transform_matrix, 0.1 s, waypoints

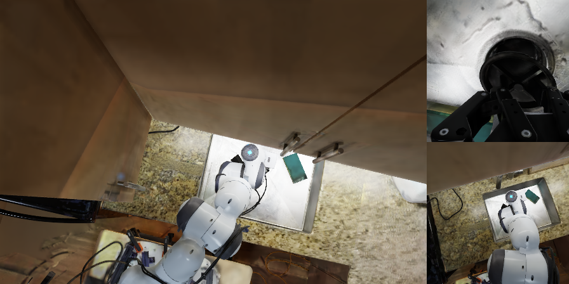R 589 -307 41, 7 -25 -97, 72 69 -12, 28. Camera 329 -133 1761, 17 4 -98, 22 -98 0
matrix: -0.693 0.717 0.069 0.589 0.684 0.686 -0.248 -0.307 -0.225 -0.125 -0.966 0.041; gripper: 0.028

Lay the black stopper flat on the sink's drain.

matrix: -0.706 0.703 0.086 0.592 0.667 0.700 -0.255 -0.318 -0.239 -0.123 -0.963 0.042; gripper: 0.000
